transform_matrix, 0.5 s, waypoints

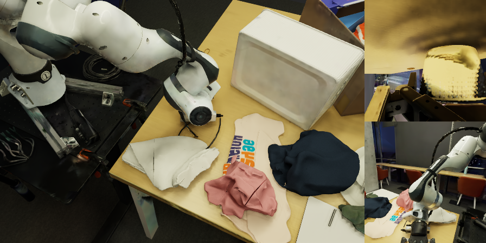R 450 353 20, -45 76 -46, -86 -51 0, 87. Camera 798 -373 794, -30 54 -79, 87 49 0
matrix: 0.232 -0.860 -0.454 0.450 -0.395 -0.510 0.765 0.353 -0.889 0.002 -0.458 0.020; gripper: 0.087

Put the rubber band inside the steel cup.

matrix: 0.255 -0.855 -0.452 0.458 -0.410 -0.519 0.750 0.335 -0.876 -0.006 -0.483 0.046; gripper: 0.088
